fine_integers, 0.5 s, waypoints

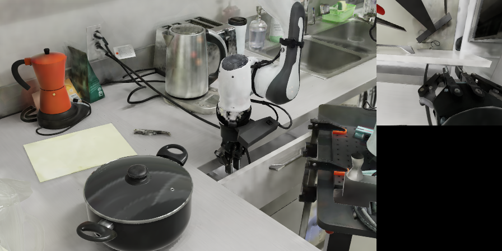R 417 -15 -37, -3 -4 -100, 55 83 -5, 29. Camera 276 1111 751, 21 -84 -50, -97 -24 0
41662,-1502,-3713,-8957,-29911,767,2881

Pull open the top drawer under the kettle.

41811,-1469,-4346,-9578,-29717,742,2805
